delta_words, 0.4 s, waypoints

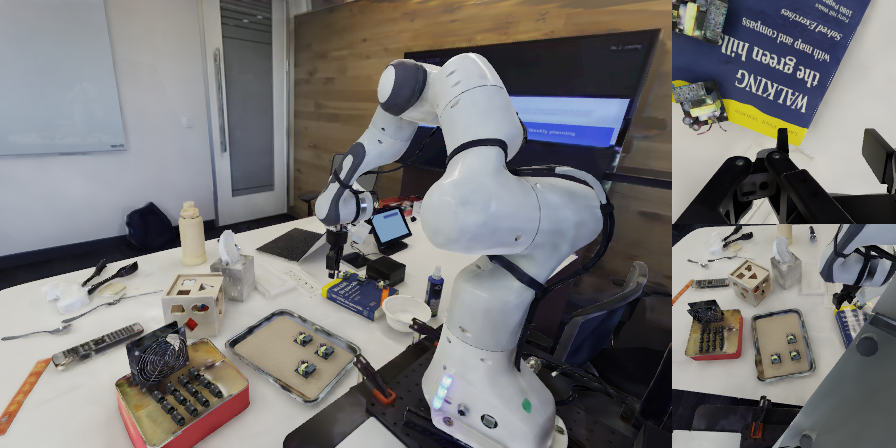R 25 548 1004, 0 100 0, -27 0 -96, 57. Camera 664, 2 35 94, 100 -6 0

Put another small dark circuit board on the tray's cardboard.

R right 18 down 17 away 65 tipnear 1 ccw 6 open 1
